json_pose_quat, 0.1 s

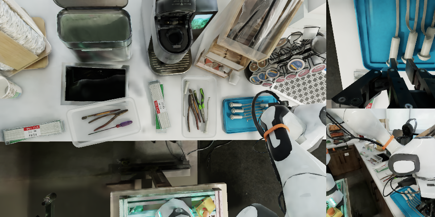R 458 -470 70, 2 -27 -96, 100 2 2, 21. Camera 447 205 891, 6 -16 -98, -2 -99 16
{"arm": {"position": [0.458, -0.470, 0.070], "rotation": [0.104, 0.693, 0.708, -0.090], "gripper": 0.021}}

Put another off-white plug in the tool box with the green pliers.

{"arm": {"position": [0.453, -0.475, 0.065], "rotation": [0.089, 0.708, 0.694, -0.095], "gripper": 0.022}}
